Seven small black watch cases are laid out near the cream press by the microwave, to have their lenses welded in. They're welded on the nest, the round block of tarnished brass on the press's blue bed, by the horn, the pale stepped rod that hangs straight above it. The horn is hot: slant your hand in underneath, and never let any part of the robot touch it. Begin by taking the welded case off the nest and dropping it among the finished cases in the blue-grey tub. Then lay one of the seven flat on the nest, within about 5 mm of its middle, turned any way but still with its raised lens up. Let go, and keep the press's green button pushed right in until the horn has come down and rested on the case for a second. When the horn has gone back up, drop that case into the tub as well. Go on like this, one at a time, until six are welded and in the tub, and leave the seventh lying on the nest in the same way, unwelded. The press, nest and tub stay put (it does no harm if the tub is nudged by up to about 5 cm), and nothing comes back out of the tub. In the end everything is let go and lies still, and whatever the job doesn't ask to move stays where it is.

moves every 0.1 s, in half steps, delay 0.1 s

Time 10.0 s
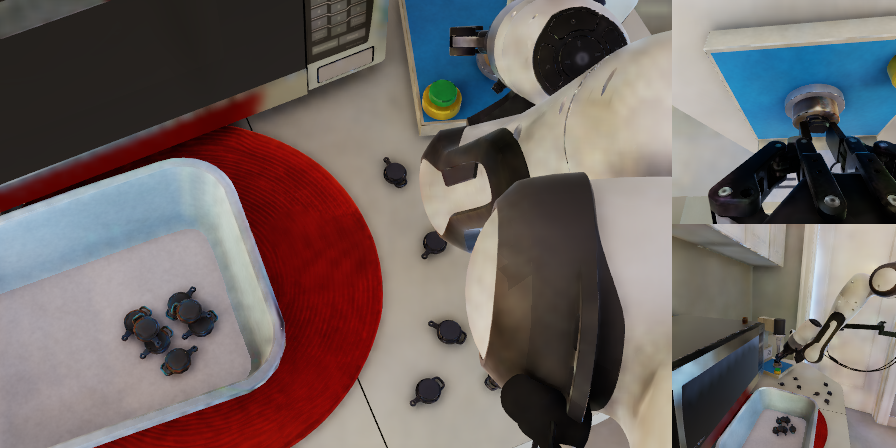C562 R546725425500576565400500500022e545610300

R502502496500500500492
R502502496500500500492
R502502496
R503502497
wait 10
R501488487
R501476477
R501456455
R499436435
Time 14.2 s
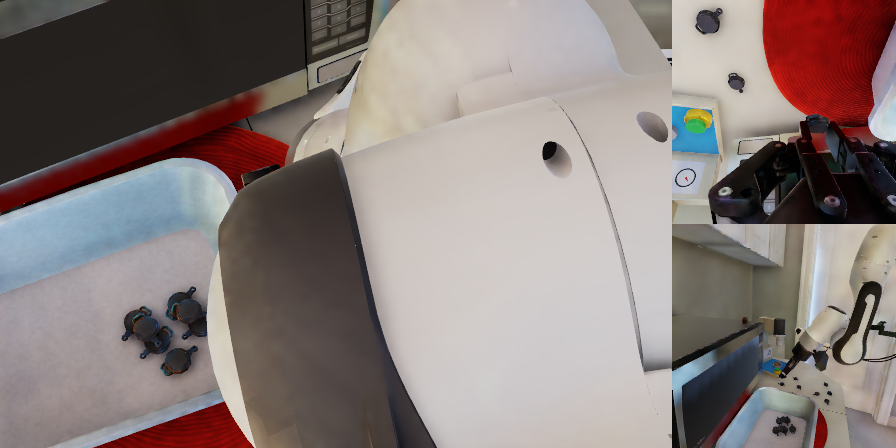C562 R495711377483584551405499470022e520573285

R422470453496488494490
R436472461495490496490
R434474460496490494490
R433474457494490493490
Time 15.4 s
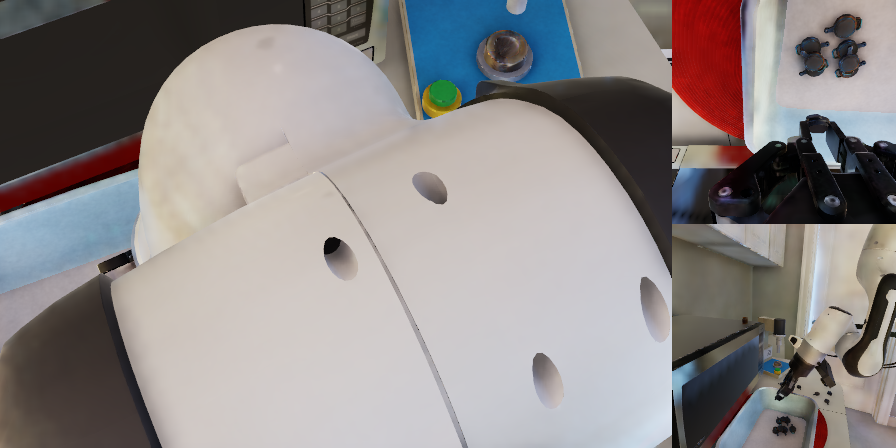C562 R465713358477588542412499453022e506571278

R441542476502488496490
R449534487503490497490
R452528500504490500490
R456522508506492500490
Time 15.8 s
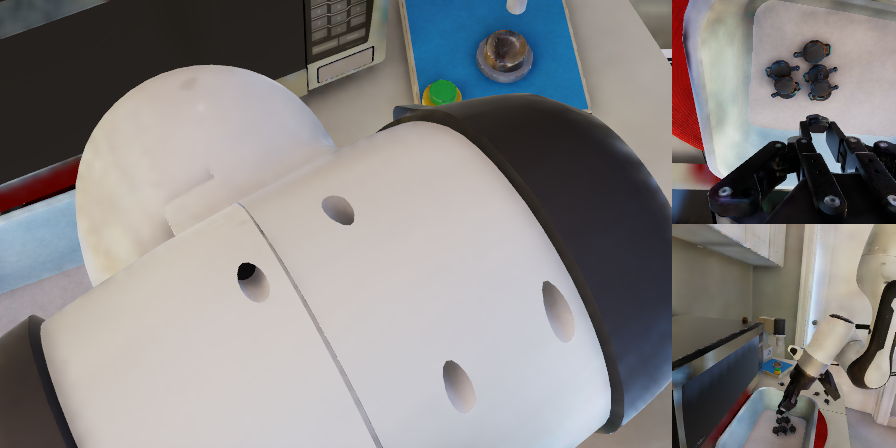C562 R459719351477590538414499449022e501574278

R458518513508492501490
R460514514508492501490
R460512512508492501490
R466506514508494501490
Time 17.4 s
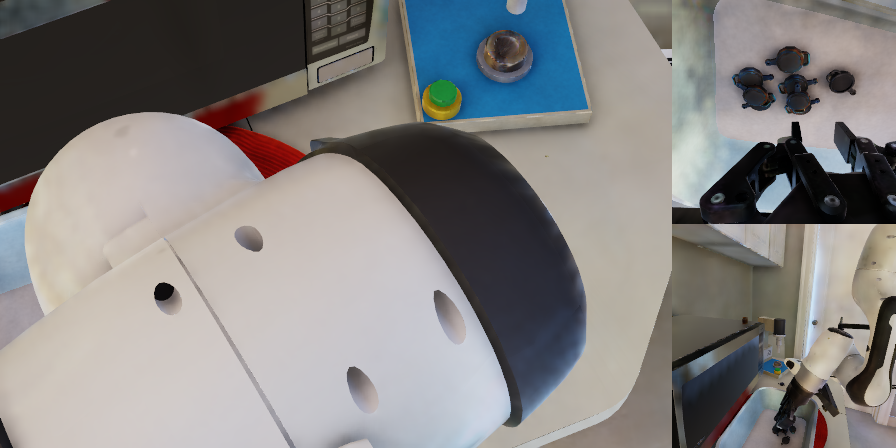C562 R452727349474589538417500444037e495581280

R494498504
hold
R506502502
R506500502
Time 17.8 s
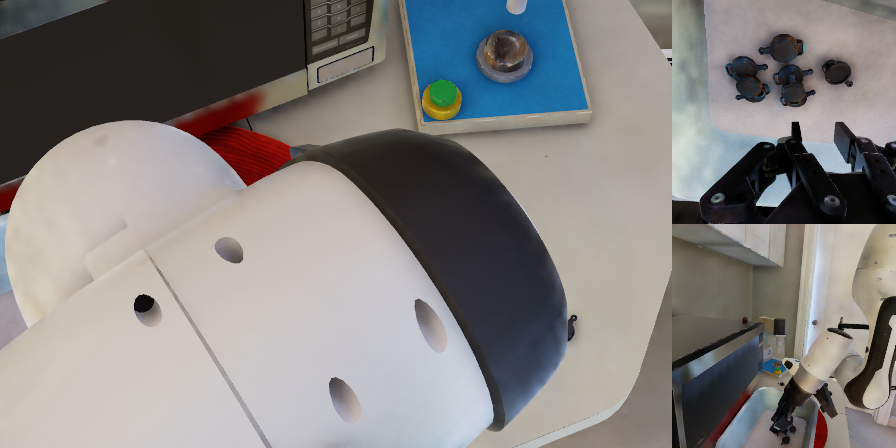C562 R450726350474588539417500444037e494581279

hold
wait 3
R510488502500504500500
R519476506502508501500
R538456513501516503500
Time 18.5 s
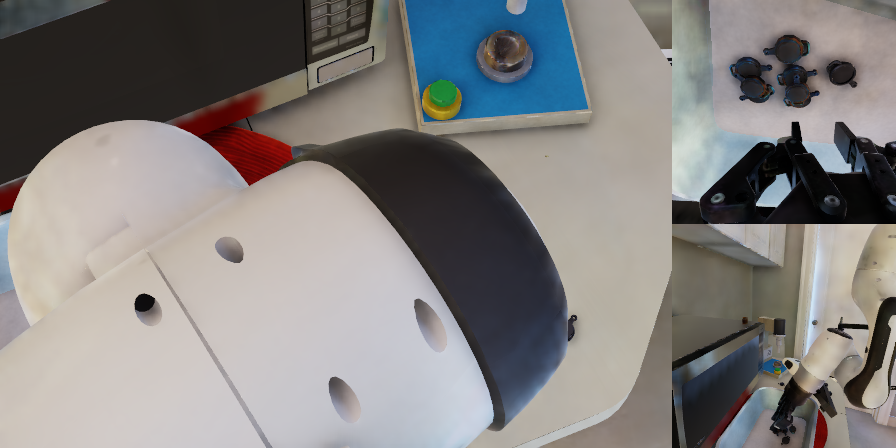C562 R451726351474588540417501444037e494581279

R552436515503522503500
R574414515503532503500
R592400514503538503500
R596410509500540504500
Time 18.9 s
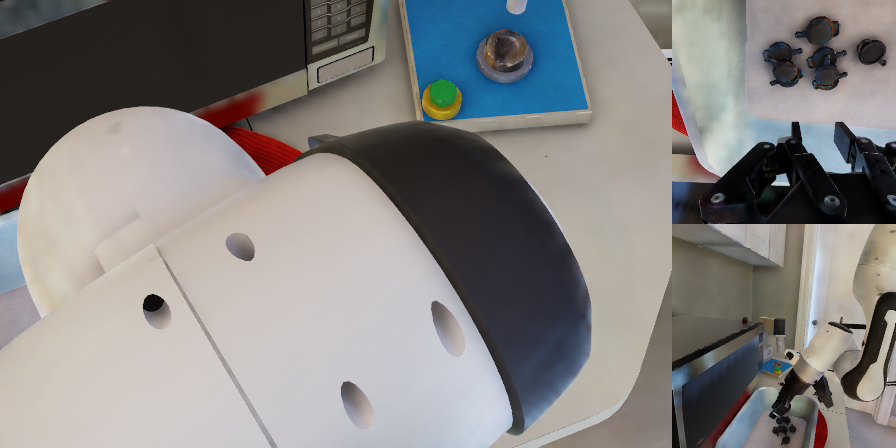C562 R458720357477586545412502452037e496578278

R595422505500538504500
R592440501500536504500
R594460502500536504500
R594474504500534504500
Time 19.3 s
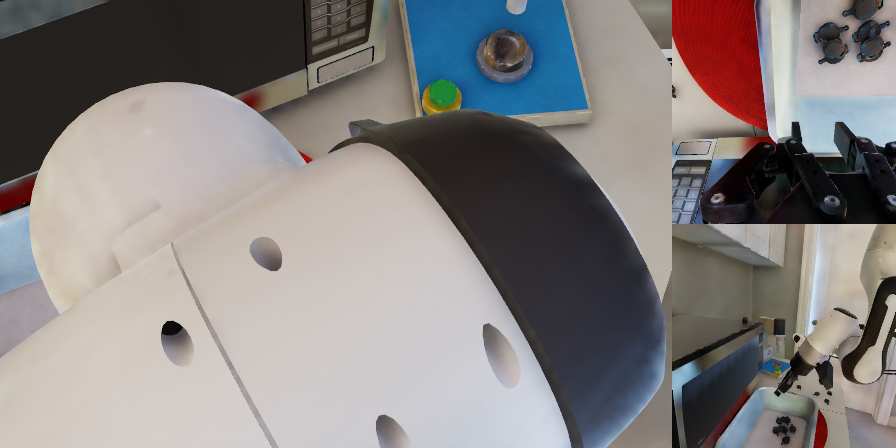C562 R472710363485584552405503468037e498571274

R593482506500534506500
R591490510501534507500
R592496514501534507500
R591502516502532505500
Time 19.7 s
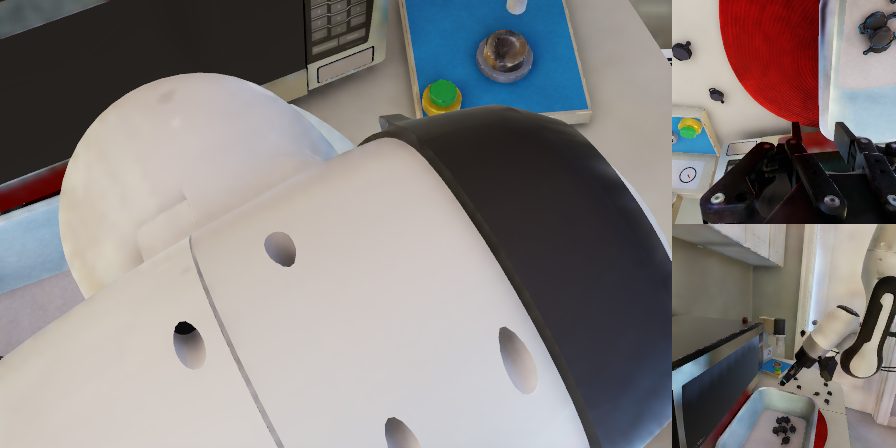C562 R486708366493583555402503483037e499570274

R592516519504532506500
R591526520504534506500
R589534522504534506500
R584540526505532504500
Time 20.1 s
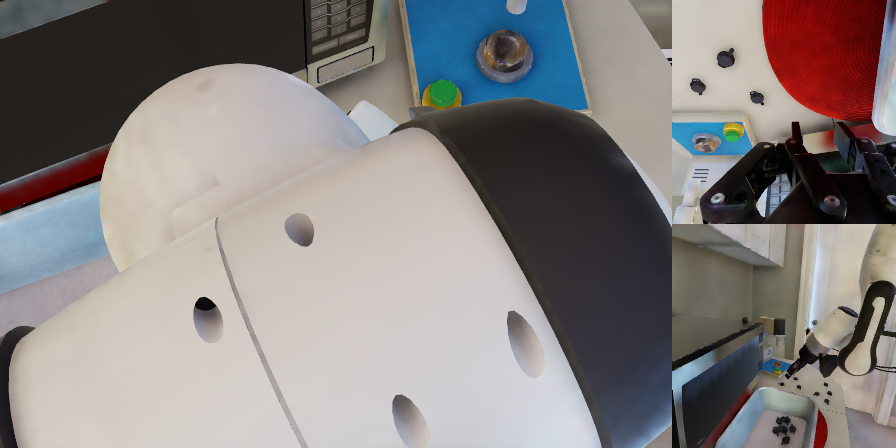C562 R500709370500582557400502497037e500572276

R581542534505532504500
R580544537507532505500
R579546539507532505500
R581548540507532503500
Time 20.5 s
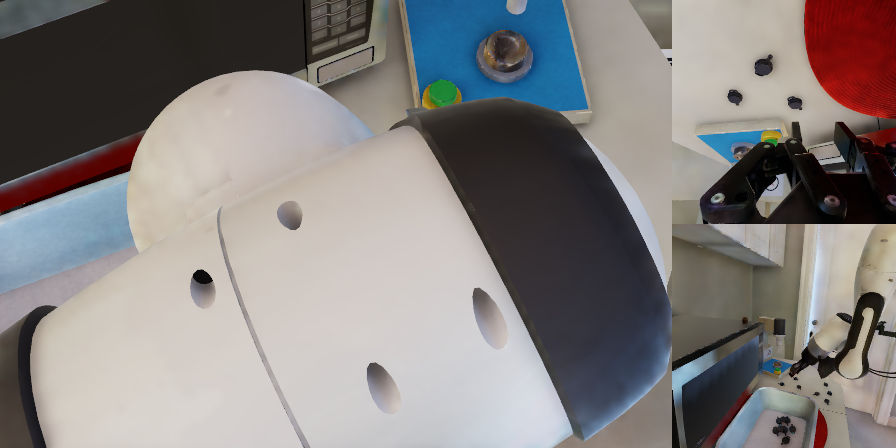C562 R513714373509581558401503512037e500578280

R581548540507532503500
R579548539507532503500
R571546538507530505500
R563542535507526505500
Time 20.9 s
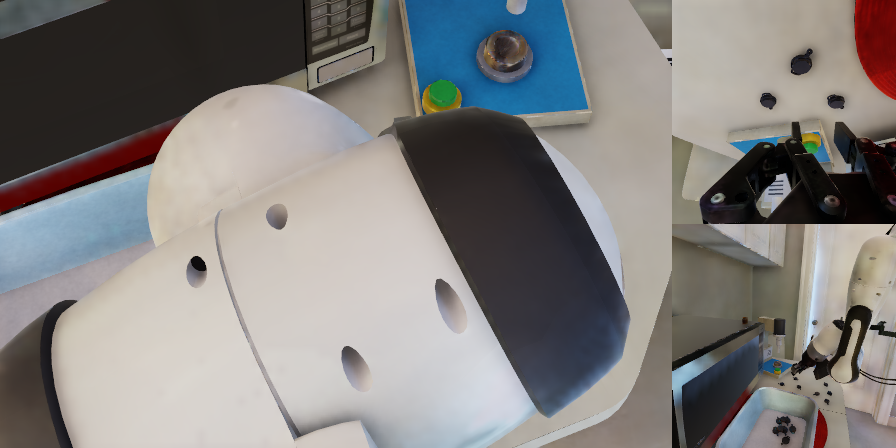C562 R525719378518579559403503526037e499586284

R545534527505520504500
R538530522503518503500
R532526517502516505500
R528524516502516505500
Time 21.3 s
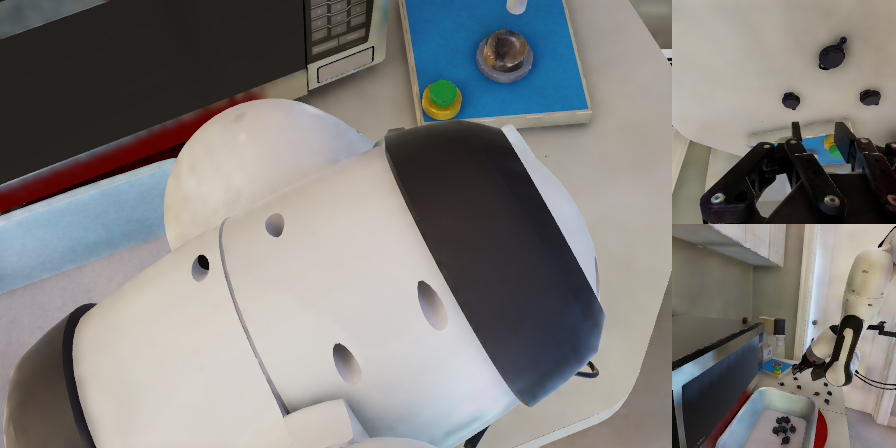C562 R533723381524577560406503534037e499592287

R525522513500514504500
R523520512500514504500
R517518507498512506500
R515518506498510506500
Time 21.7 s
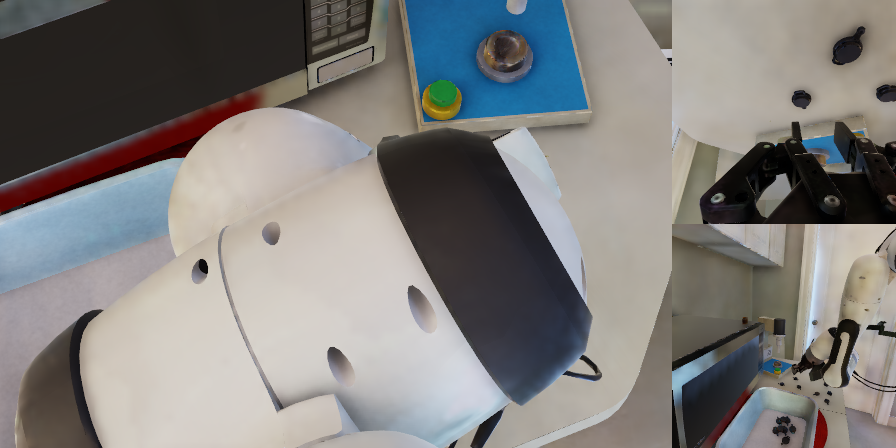C562 R536725383526575560407502538037e499595288

R516520504498512506500
R519520506498512506500e498516504
R517520505498512506500
R512518503496510505500
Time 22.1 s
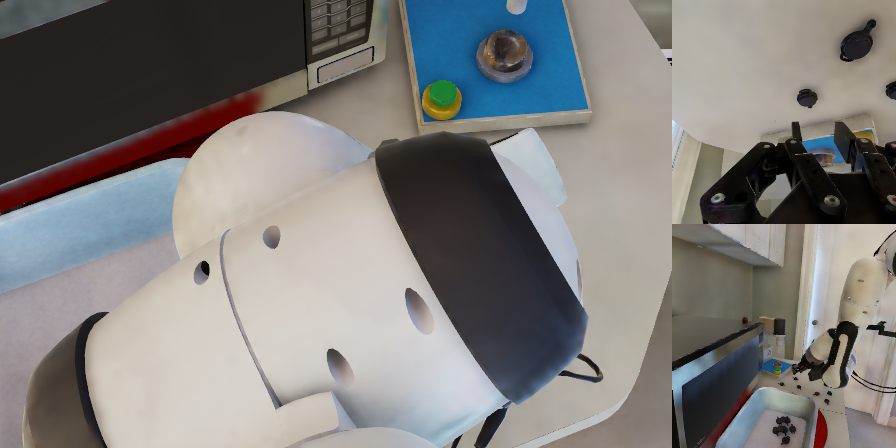C562 R539725384528575560409501541037e499597289

R504516500494506504500
R496514498494504504500
R495512496494504504500
R495512496494504504500
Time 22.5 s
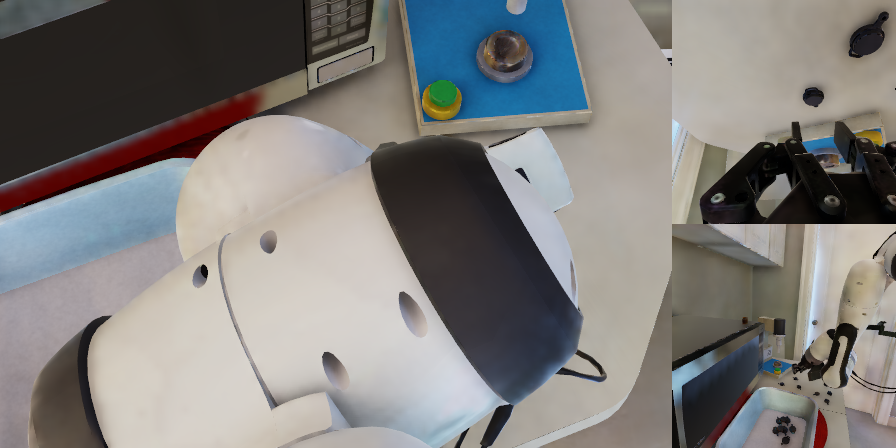C562 R540726385528575560409501542037e499598289

R497510497497504503500
R499506497
R501504498
hold
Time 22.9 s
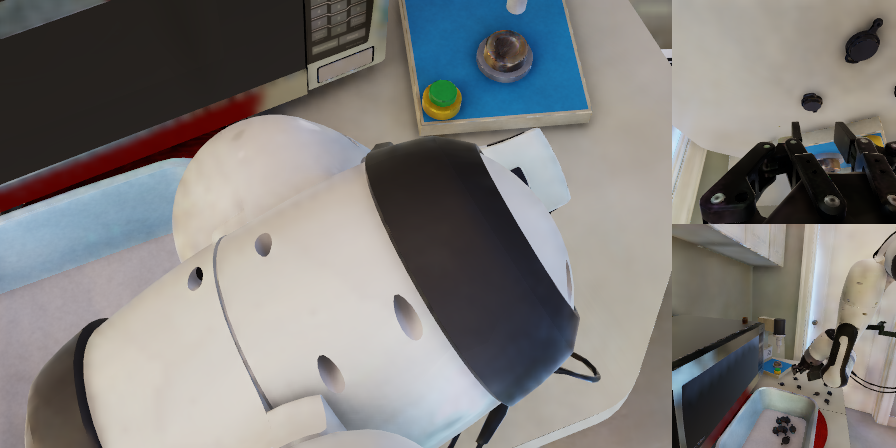C562 R540727385528576558410500543037e499598289

hold
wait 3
R502510510
R506520518
R508530523
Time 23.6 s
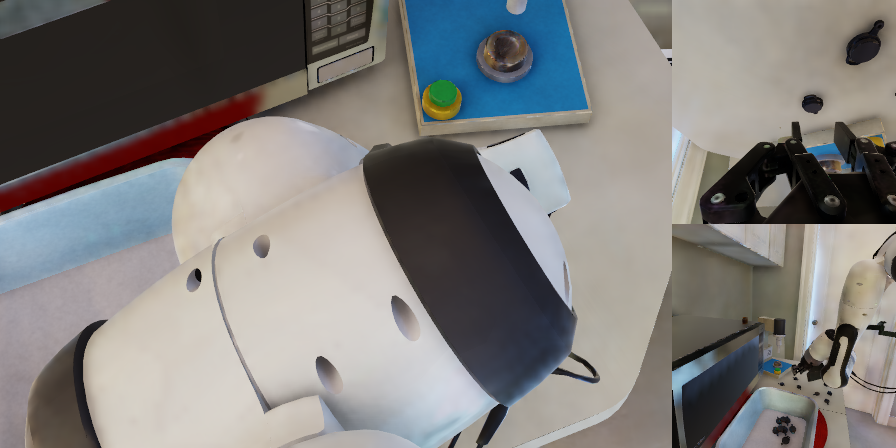C562 R540728385528576558410500543037e498599289

R509536525
R509530521
R509526519
R506524516
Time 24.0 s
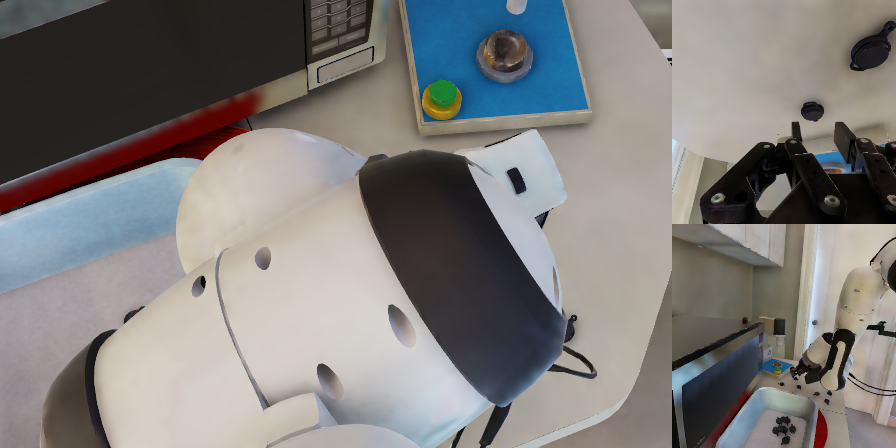C562 R540732387529576558410501543037e499603290

R506522511
R505522509
R504518506
R506516502
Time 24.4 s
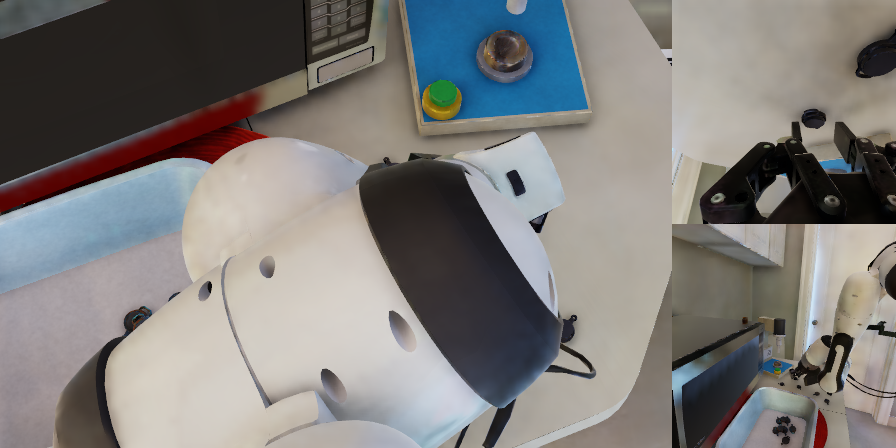C562 R541735388529576558410501543037e499606291

R505516498
R505514498
R503514499
R503512499
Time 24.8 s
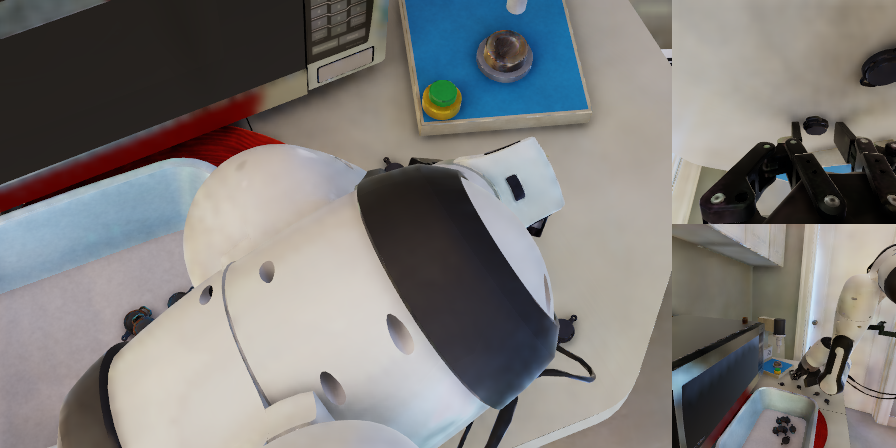C562 R541736388529576558410501543037e499608291

R503512499
R503512499
R503512499
R503512499
R503512499
R503512499
R501512498
R502512496
R502512496
R501506498499500502493
R500502500499500502493
